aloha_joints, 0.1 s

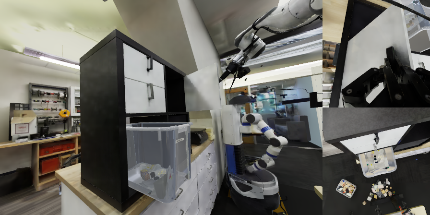R joints -24 3 -34 -90 51 100 -84, 496 -408 593, 69 27 -67, -36 93 1, 17. Camera 382 513 379, 56 -82 7, -82 -57 -6
[-0.412, 0.056, -0.590, -1.579, 0.885, 1.751, -1.474, 0.19]

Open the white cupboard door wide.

[-0.552, 0.259, -0.627, -1.355, 1.048, 1.523, -1.627, 0.00]
